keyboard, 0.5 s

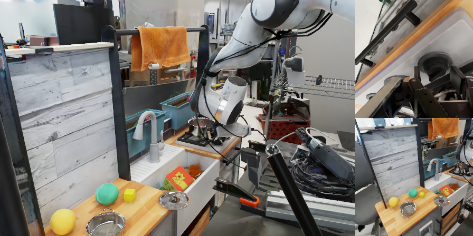R 179 496 1148, -10 87 48, -98 0 -21, 47. Camera 638, 0 32 95, 100 0 0

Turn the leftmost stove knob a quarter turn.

> x40
